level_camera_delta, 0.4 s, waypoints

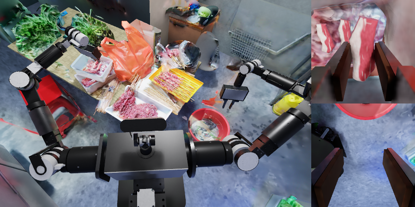R 474 956 542, -4 97 -26, 99 0 -13, 36. L -404 823 835, 13 96 27, 90 0 -44, 20. Camera 1048, 0 86 51, 100 0 0

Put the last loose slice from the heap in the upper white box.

R500500500500500500501 L502525503495500503496
